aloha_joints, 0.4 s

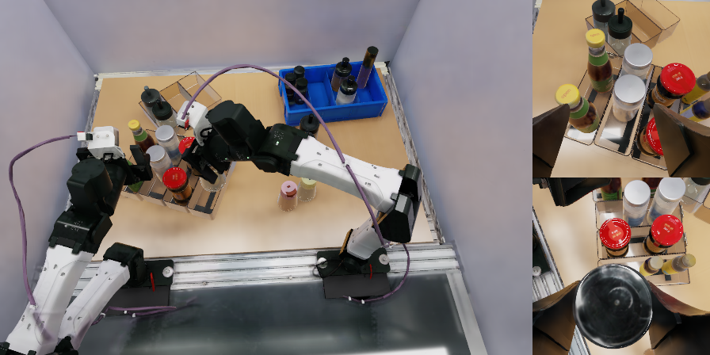R joints 62 86 87 -33 -4 -3, 197 81 294, 33 78 -53, 92 -39 0, 62. L joints -18 28 37 -25 -17 -7, 242 274 247, 96 -2 -27, -1 -100 3, 86. Camera -200 -49 955, 46 -2 -89, -6 -100 0
[-0.316, 0.484, 0.641, -0.434, -0.289, -0.119, 1.00, 1.076, 1.502, 1.523, -0.584, -0.066, -0.056, 0.72]

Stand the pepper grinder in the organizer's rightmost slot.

[0.404, 0.743, 0.858, -0.459, 0.294, 0.106, 1.00, 1.112, 1.642, 1.632, -0.537, 0.007, -0.006, 0.54]
